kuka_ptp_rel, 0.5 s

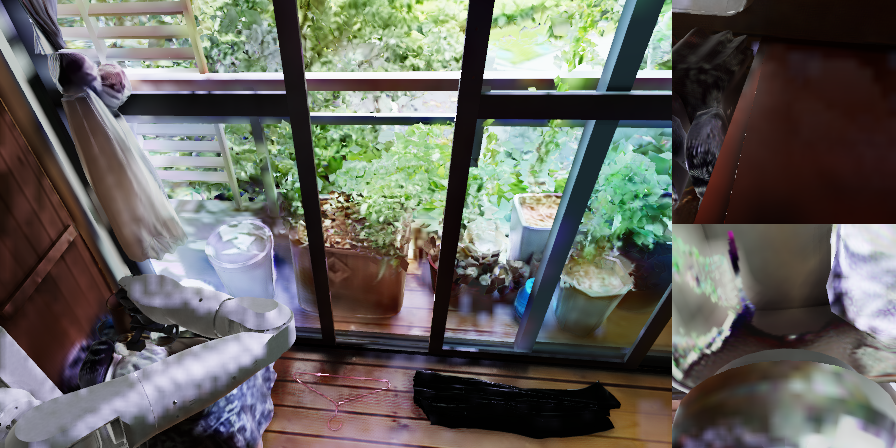R joints -71 -42 93 112 26 12 82, 472 -73 579, 7 -5 -100, 11 99 -4, 81. L joints 55 120 -40 -154 18 -46 81, 196 319 845, -2 1 -100, -5 100 1, 89. Camera -262 -742 1707, 73 13 -67, 12 -99 -7

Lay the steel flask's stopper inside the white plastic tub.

R: PTP_REL {A1 5.56, A2 -0.96, A3 -0.22, A4 -4.59, A5 -0.31, A6 8.30, A7 -1.57}
R: GRIP(71.0)
